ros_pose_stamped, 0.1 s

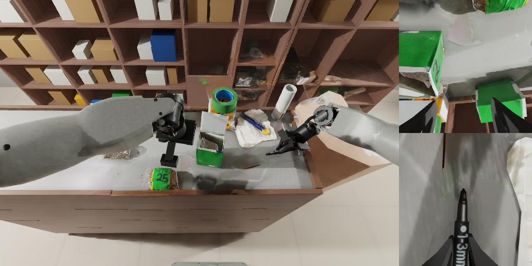R 547 -263 34, -13 48 -86, 96 28 1, 15. L 501 123 195, 29 -4 -96, 15 99 1, 56. Base. Camera 158 60 727, 56 0 -83, 0 -100 0
right_pose: {position: {x: 0.5475, y: -0.2634, z: 0.0338}, orientation: {x: -0.577, y: -0.774, z: -0.160, w: 0.205}}
right_gripper: {position: 0.0154}
left_pose: {position: {x: 0.5015, y: 0.1230, z: 0.1948}, orientation: {x: 0.077, y: 0.986, z: -0.007, w: 0.148}}
left_gripper: {position: 0.0558}
base: {forward: 0.0000, left: 0.0000, turn_left: 0.000}

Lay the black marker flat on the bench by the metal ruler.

right_pose: {position: {x: 0.5434, y: -0.2662, z: 0.0216}, orientation: {x: -0.577, y: -0.774, z: -0.155, w: 0.209}}
right_gripper: {position: 0.0103}
left_pose: {position: {x: 0.5014, y: 0.1229, z: 0.1947}, orientation: {x: 0.077, y: 0.986, z: -0.007, w: 0.148}}
left_gripper: {position: 0.0553}
